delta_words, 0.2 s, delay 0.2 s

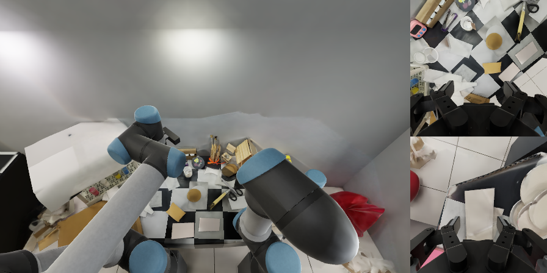R 428 927 362, 1 100 0, -96 1 -28, 64. L -190 661 433, 0 100 -3, 72 -3 -69, 85. Camera 962, -1 74 68, 100 1 0

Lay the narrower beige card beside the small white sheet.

R left 1 down 13 near 1 tipaway 0 open 1
